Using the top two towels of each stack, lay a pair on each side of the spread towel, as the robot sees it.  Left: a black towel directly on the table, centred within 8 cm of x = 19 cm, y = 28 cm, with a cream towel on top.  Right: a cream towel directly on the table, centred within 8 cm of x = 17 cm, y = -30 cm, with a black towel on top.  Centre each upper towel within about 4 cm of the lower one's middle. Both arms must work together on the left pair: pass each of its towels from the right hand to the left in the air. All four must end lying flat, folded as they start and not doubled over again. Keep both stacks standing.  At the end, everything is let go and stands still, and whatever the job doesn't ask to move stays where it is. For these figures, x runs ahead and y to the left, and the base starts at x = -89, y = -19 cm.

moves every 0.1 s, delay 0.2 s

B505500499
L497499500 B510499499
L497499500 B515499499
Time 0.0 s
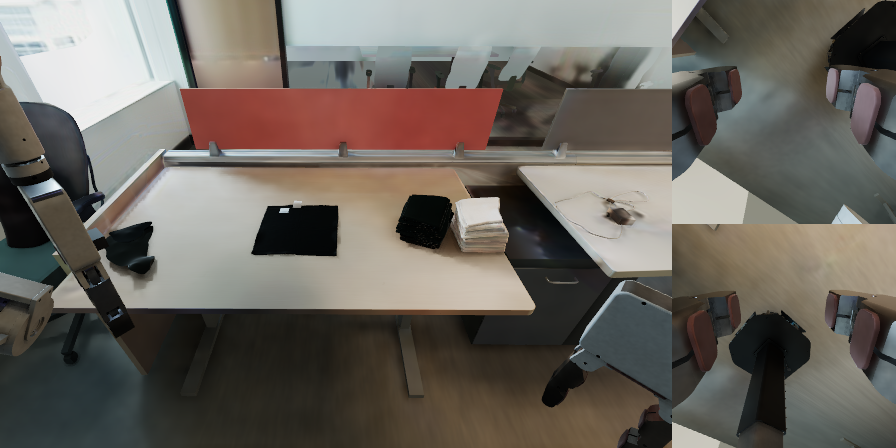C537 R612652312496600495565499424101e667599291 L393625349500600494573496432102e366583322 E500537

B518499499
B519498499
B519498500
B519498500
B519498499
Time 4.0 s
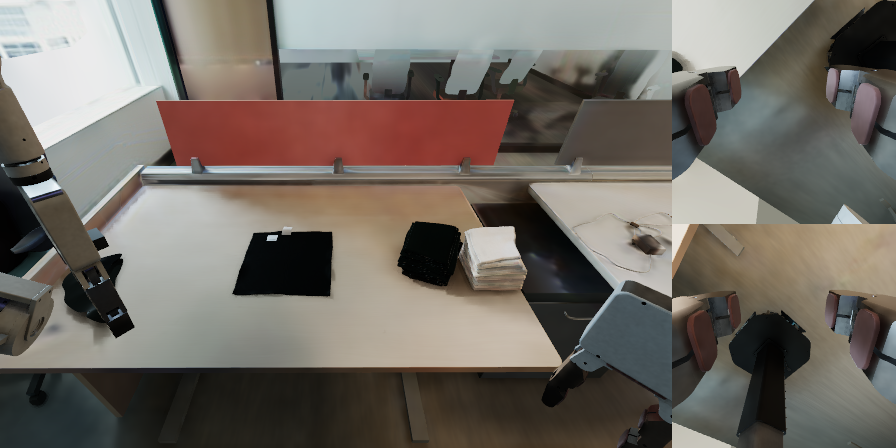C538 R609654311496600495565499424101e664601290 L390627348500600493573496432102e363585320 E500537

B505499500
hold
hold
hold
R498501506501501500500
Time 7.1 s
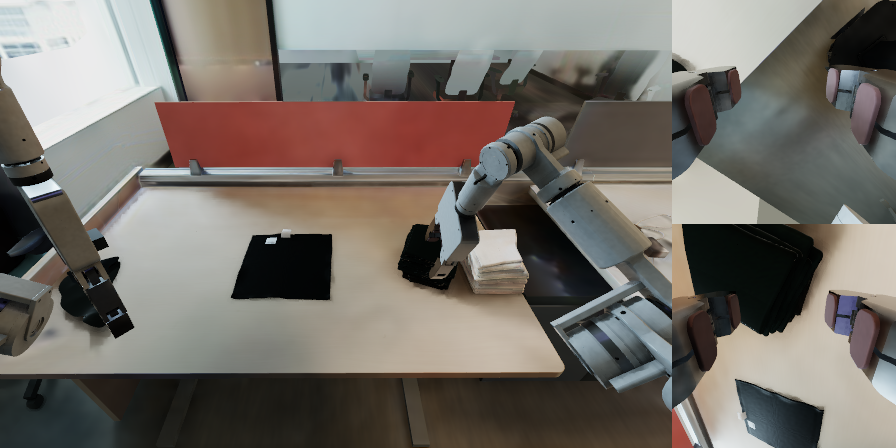C537 R573660424503590543493543410101e617594319 L392626348500600493573496432102e365584321 E500537

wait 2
R503506508
R507512515501501500500
R511517521500503500500
R512520525
R509518519500502500500
R506516512
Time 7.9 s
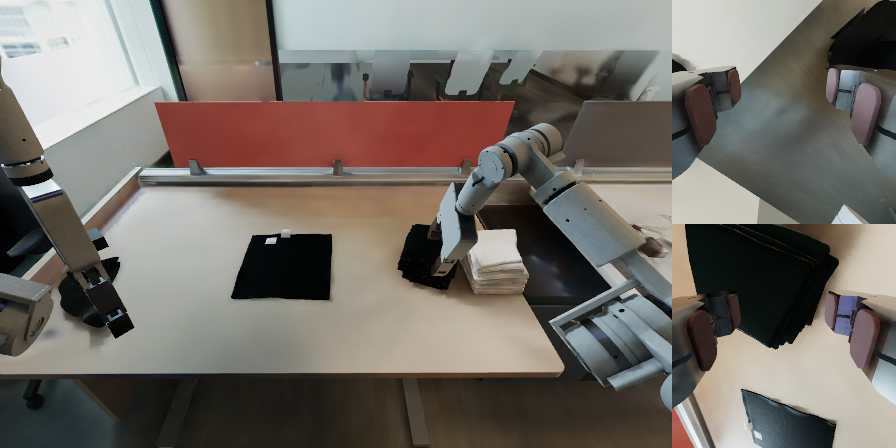C537 R577664430504590544491544411101e616593319 L392626348500600493573496432102e365584321 E500537

R502517505e503499500
R500517501e505500499
R503516500
R502515499
R500509499
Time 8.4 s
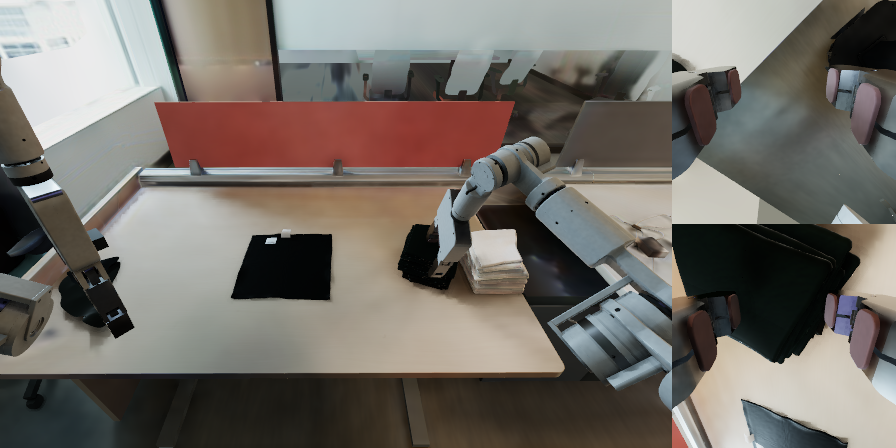C537 R578673436505589545490545411101e615592320 L392626348500600493573496432102e365584321 E500537

R500503500
hold
hold
hold
hold
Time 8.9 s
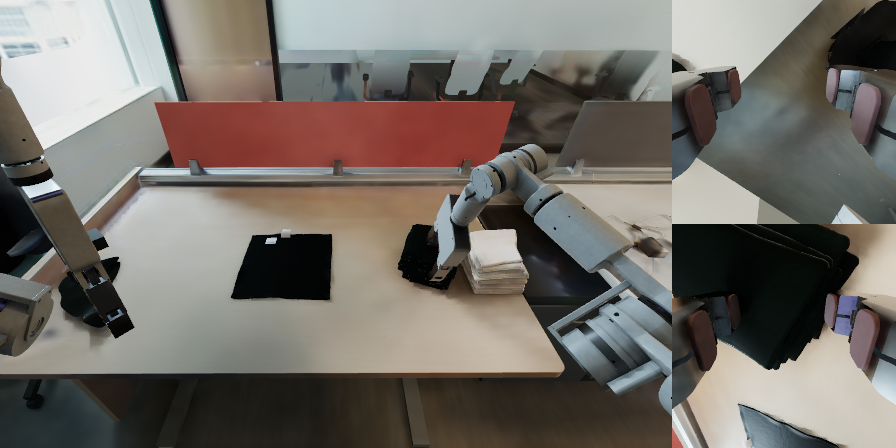C537 R578676436505590544490545411101e616595318 L392626348500600493573496432102e365584321 E500537

R500504498504501500500 L504501503499498498500
R499506496509501499500 L507501507499496497500
R498512491512500498493 L512502511498494495500e485489497
R496514488514499498493 L516503515497492492500e483487496
R495515487515499498495e532527473 L521505522495486489500
R494514488517500498490e530519476 L531506529493482486500
R497513490519499497489 L535506532493481483495
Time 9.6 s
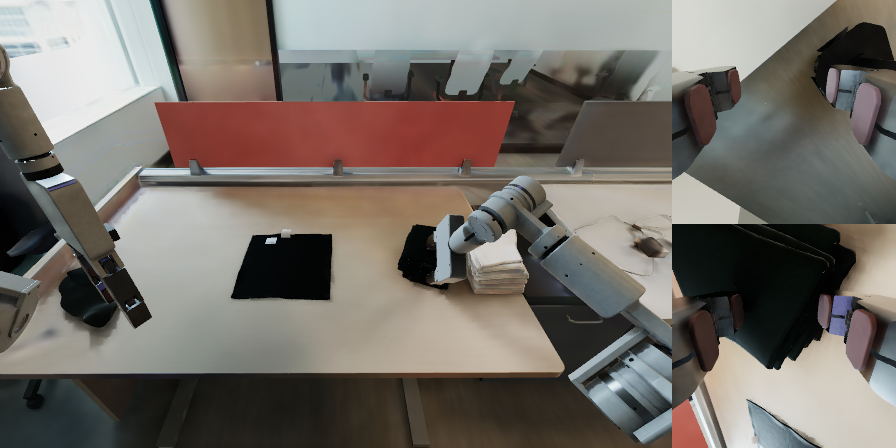C537 R577678435507580560490560421091e623608310 L397627352508599490578487439102e362581320 E500537

R496511491517498497487 L536506533493480483495
R503507496509498496512 L521505519496489490508
R504501501506500497500e507513507 L505502504499498497500
R501497500499502500489e501521505 L516503514497491493500e507511507
R500495500492501501489e497514508 L532507530494483485500e508516505
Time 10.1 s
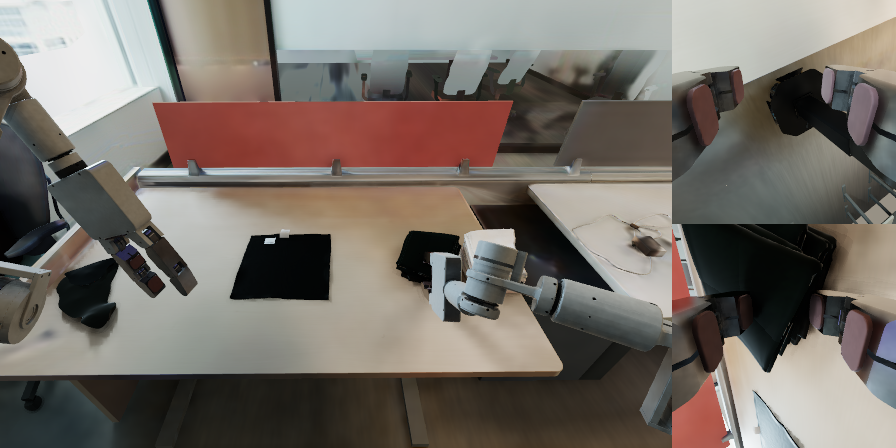C537 R574683430508561579493579439068e637604307 L413630367537592487586461468096e364582321 E500537

R497495499492500502496 L538508534493481482500
R500491500496501502486 L537508533492480483500
R500492498502500500493e500516497 L537508533492480483496
R499493496508500499489e502528489 L537508532493481483500
R498495494506500500492 L537509532493481483500
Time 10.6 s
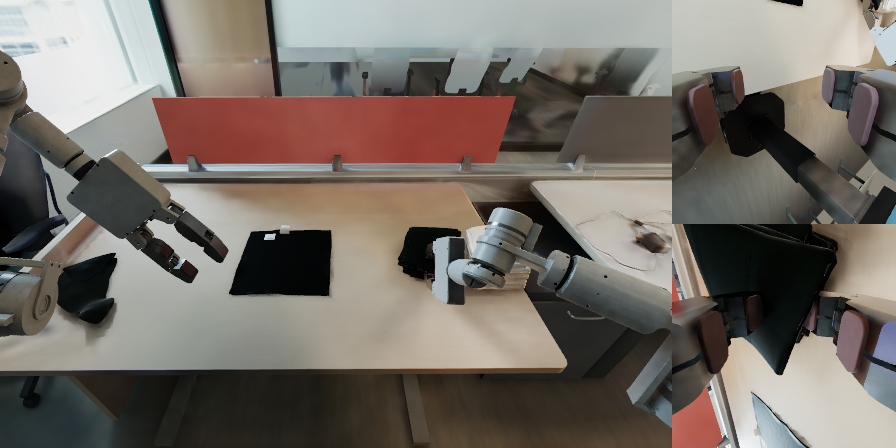C538 R574677429508567574492575434038e637604308 L429629381563577494577437500093e367587319 E500537

R499495496504500500489 L538511532493481482500
R501492498500500500492 L537509532493481482500
R500492500495500500495 L537510532493481483500
R500490502497500500500 L538510531493481483496
R500489502e496507498 L539510531493481483500
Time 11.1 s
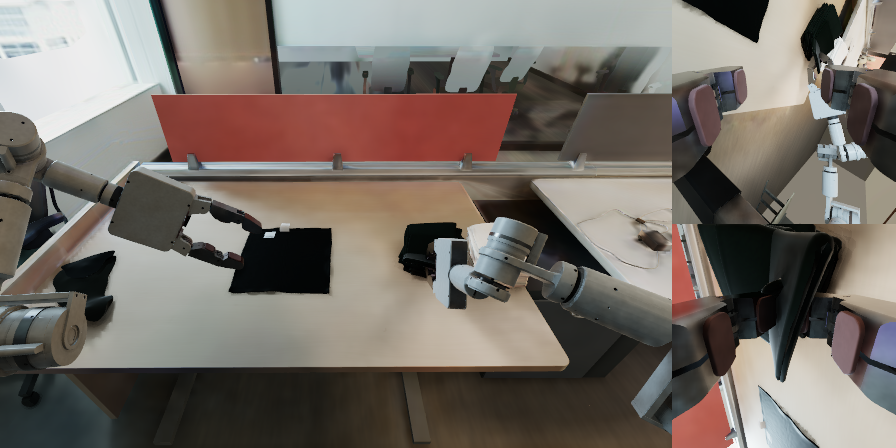C538 R571673425508563577492578437017e636607305 L447631398584553513547418534092e374606311 E500537

R500485500e496509497 L538510531493481483506
R498482498 L539509531493481482500
R498468499 L539509529493481483500
R499457499 L538509528493482484500
R498451500 L531507521495486487500e534523471
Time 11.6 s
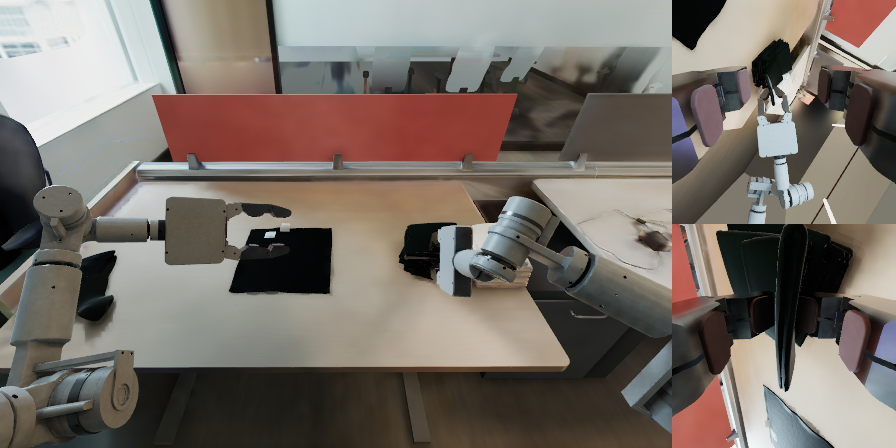C538 R572664426509564576492577436017e635606307 L466635416587529539504416554085e393628298 E500537

R497451500e491488510 L524506515496490490500e519518476
R490458502500499501500e487493509 L516505510497493494500
R481466503500498502500 L512504506498495495500
R470475505500488505500 L506502502499498498500e493507492
R460482508499478509500 L502501500e481506496
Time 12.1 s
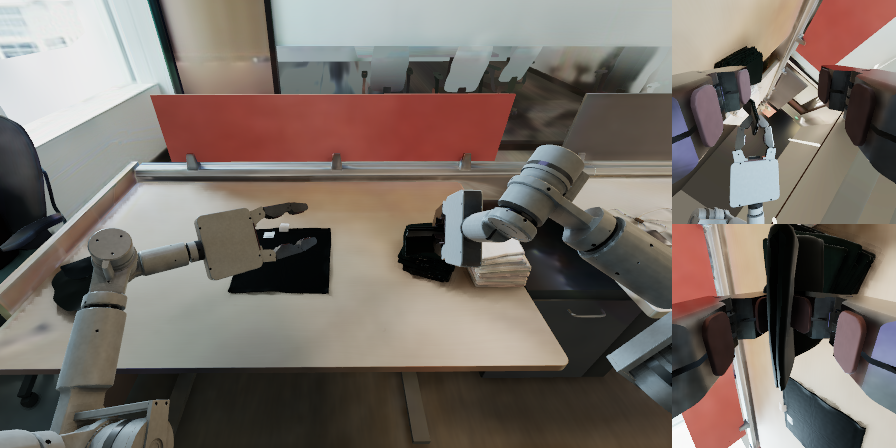C538 R569642425507564576493577436017e633599311 L479638426581517556476423558085e408637286 E500537

R458491510499477510500 L499502500
R453498512499477510500e501525488
R449502511498477510500e488527492
R444503510497477512500 Le484504497
R444503511498476511500 Le480504497
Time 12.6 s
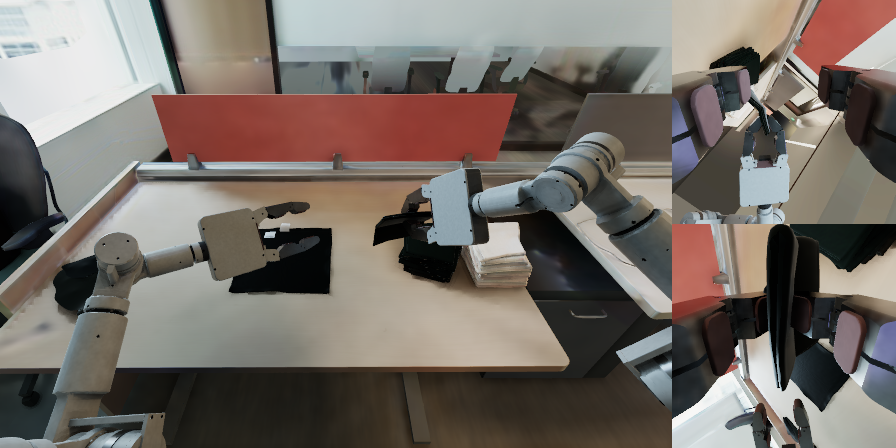C538 R546635430468564570509576435017e637602308 L480638427581517557474423559085e405639285 E500537

R447502513498477510500 L499504498
R451501511497479509500
R454498509498482509500e453481523
R467498506498488507500e462481518 Le484502498
R476498503498492505500 Le483502498
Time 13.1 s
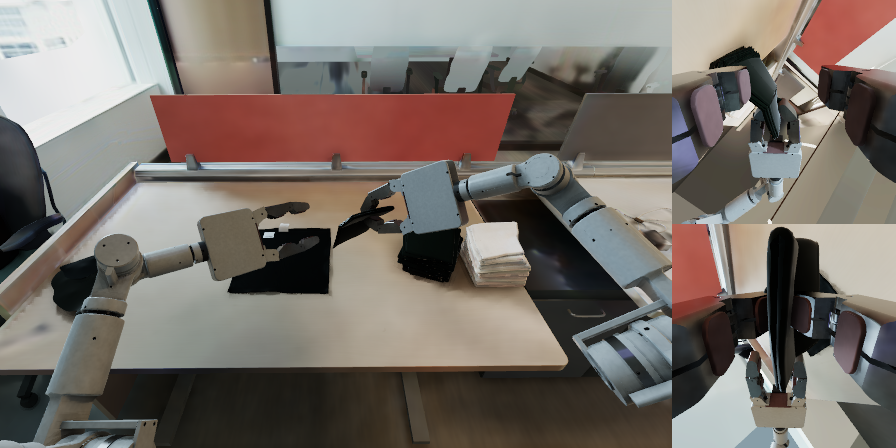C538 R518636436432557546523577440017e623603313 L479638427580517557474423559085e401640284 E500537

R488497502500496502500 L500502499
R496499501
hold
hold
hold
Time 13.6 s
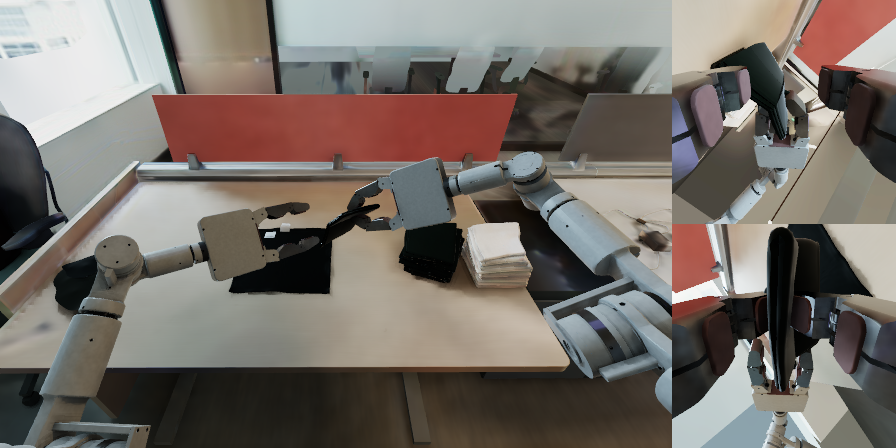C538 R510636437424553538525577441017e613597318 L479639427580517557475423559085e398640284 E500537

hold
hold
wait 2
L507500496497498498500
L513499492493497496500
L521497487490496494500
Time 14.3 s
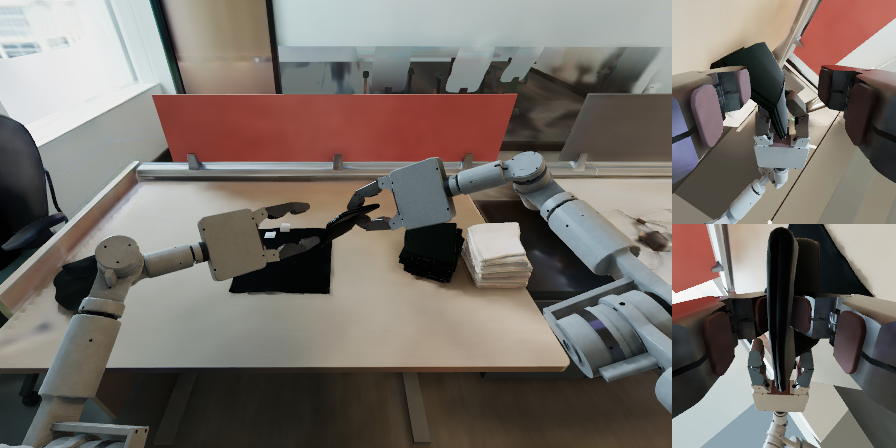C538 R510636437424553538525577441017e613597318 L480638427580517557474424559085e399641283 E500537

L524496486488495493500
L526497487489495494500e513508485
L525497490490495494500e506507488
L523503500495498498500
L523505511
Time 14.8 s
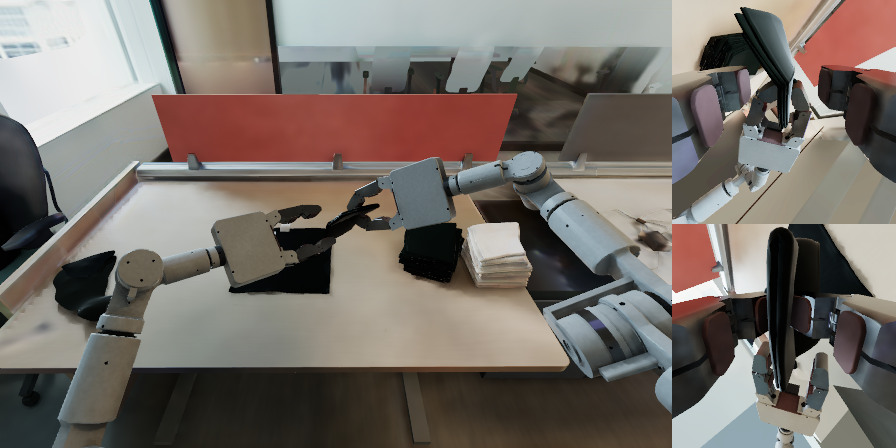C538 R510636437424553538525577441017e613597318 L489637422577519560461439569085e408644277 E500537

L521504515e492495513
L519505514e486496513
L513506512500500501480
L512503511500500500480
L508500510500500499488e488495511
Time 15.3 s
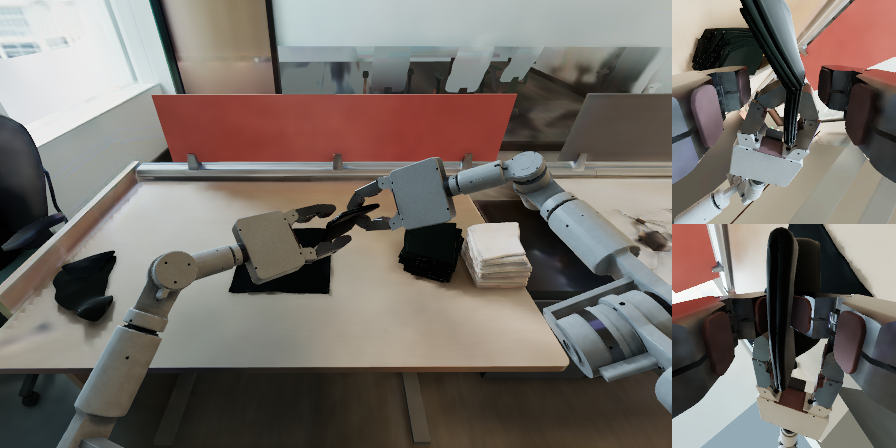C538 R510636437424553538525577441017e613597318 L500639427576521561458443571070e407642280 E500537

L505500508500500500483e482496511
L501500506
L501499504500500500484
L500498503500500500472
L500499502500500500493e487498505
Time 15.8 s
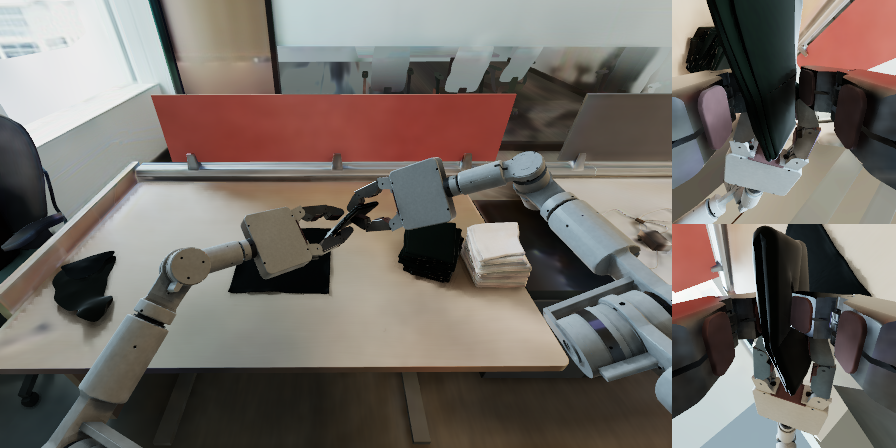C538 R510636436424553538525577441017e613597318 L504639431576520561458443571034e403640285 E500537

Le487499504
L499503500500501501505
hold
hold
hold
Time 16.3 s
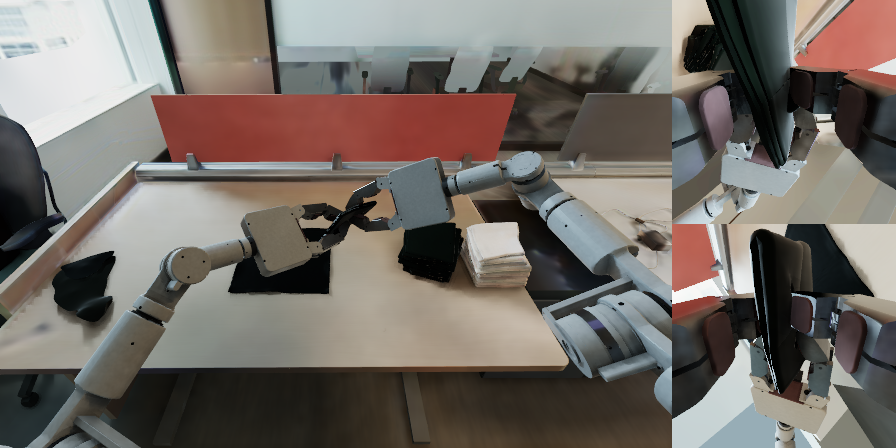C538 R509636436424553537525577441017e612597318 L504639432576520561458444571017e400639286 E500537

hold
hold
hold
hold
hold
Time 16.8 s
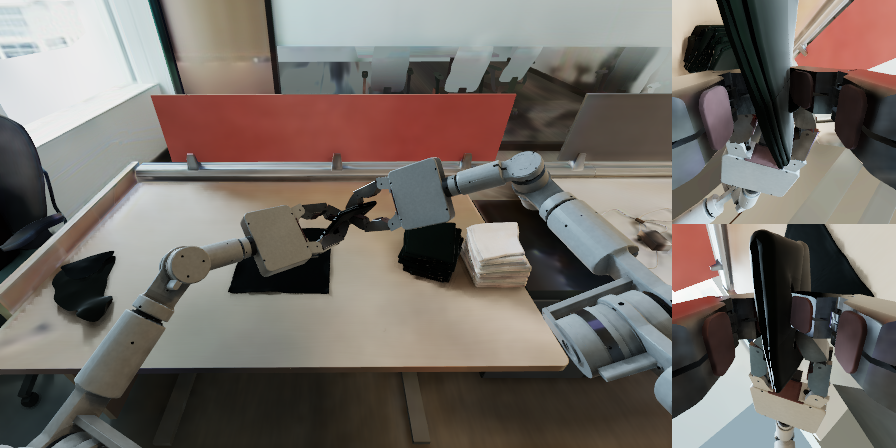C538 R509636436424553537525577441017e613597318 L504639432577520561458443571016e400639287 E500537

hold
hold
R500500499500500500518
R501499499500500500518
R507496497500500500525
R511492495500500500518
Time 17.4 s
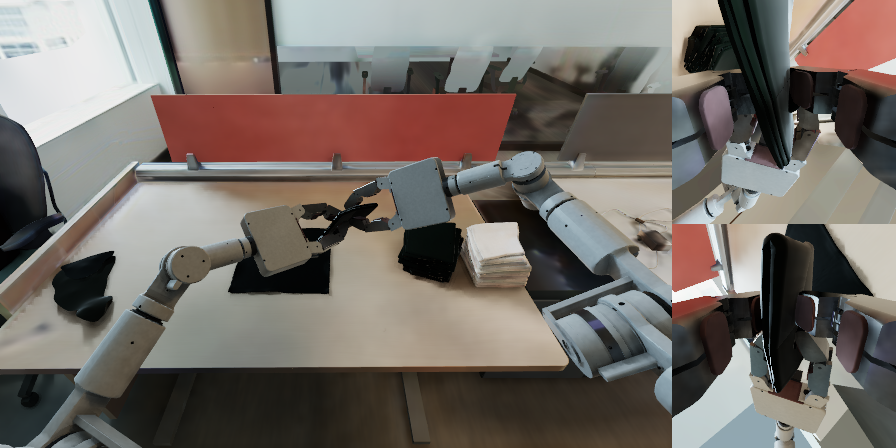C538 R510636436424553537525577441031e613597318 L504639432577520561458443571016e400639287 E500537

R515490493500500500511 L499499498e490501499
R518489492500500500505 L496499497e487502498
R527485489500500500512 L489497491
R534483486500500500510 L483492486
R547494487498506496507 L472489484501499501500
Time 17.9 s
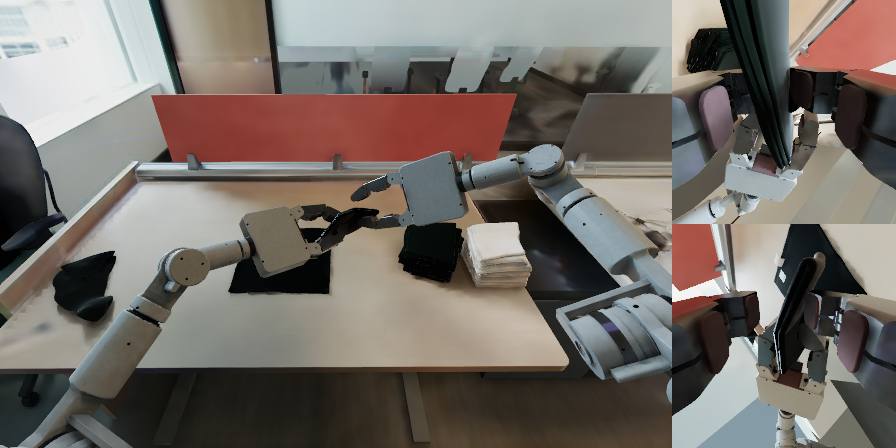C538 R517630433424553538525577442061e620598317 L502638431577521561459443571016e396639286 E500537

R555506488495511492500 L463488485
R560514488495512490506 L452497502502499508500
R561515490496513490500 L444506519503498514500
R561517490495513491505 L440507528504498515500
R560517489495513491500e520503488 L440508530504498515500
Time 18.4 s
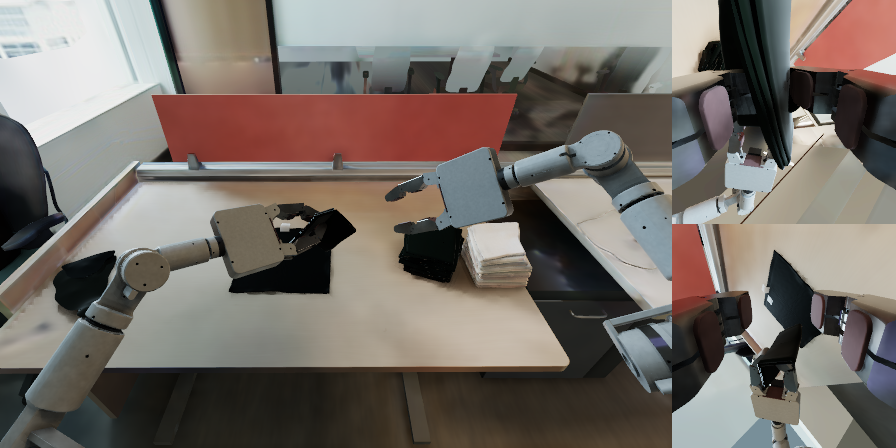C538 R543630427436563544523570433076e636600311 L485635426574525562462439570016e385640284 E500537

R561516489495513490505e516503490 L439509531503497516500e481480518
R558514490495513491500 L439509530503497516500e485481517
R559515490495513491506 L440507531504498515500
R560516490495513490500 L440509531504498515500
R560515490495513490505 L440509530503497515500
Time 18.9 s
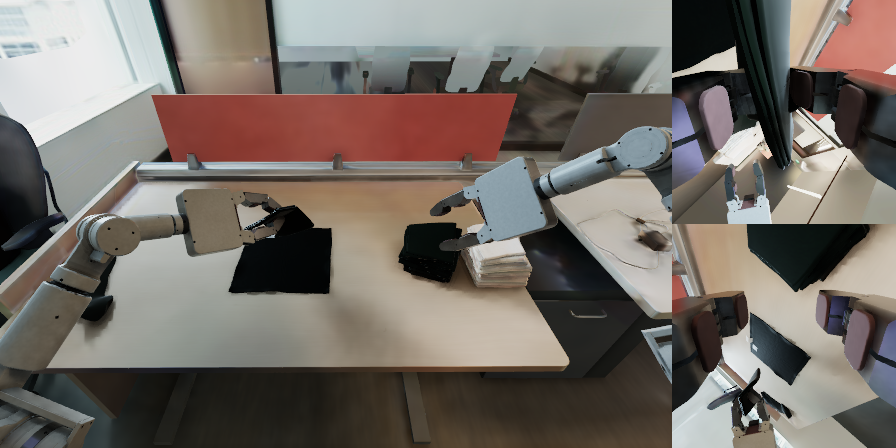C538 R571638422458576550516560422084e646600305 L457640440564539566477427565016e373631292 E500537

R559515490495513491500e505500497 L440509530503497515500
R559516490495513491505e502502498 L439510530504498515500
R555515490495513491500 L440510530504498515500e493481513
R549513491495511492500 L440510530503497515500e497481514
R542510493496509494500 L442509530503497515500
